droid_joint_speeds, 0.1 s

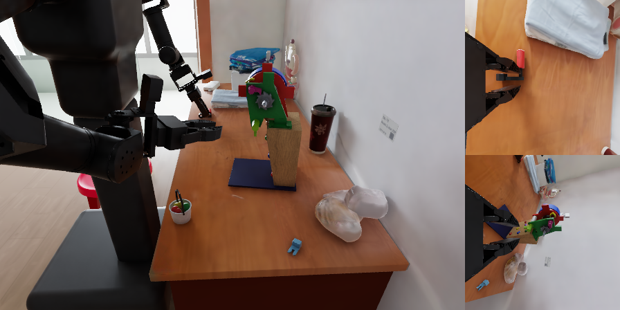R joints 158 -101 -86 -130 -27 -29 -41, 285 -141 251, 82 52 -21, 54 -84 0, 29. L joints 136 86 67 -101 90 -11 10, 225 524 23, 46 2 -89, 6 -100 1, 31. Camera 307 -780 552, 3 86 -51, 100 -4 -1

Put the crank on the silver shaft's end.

[0.00, 0.00, 0.00, 0.00, 0.00, 0.00, 0.00, 0.68, 0.00, 0.00, 0.00, -0.01, 0.00, 0.00, 0.02, 0.74]
